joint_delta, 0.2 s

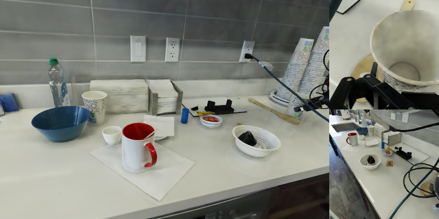R joints -39 40 -30 -104 88 115 51, 430 -545 49, 78 13 -61, 15 -99 -2, 78. Camera 217 506 395, 67 -60 -44, -64 -77 8

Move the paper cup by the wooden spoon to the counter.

R504503500499505512489499
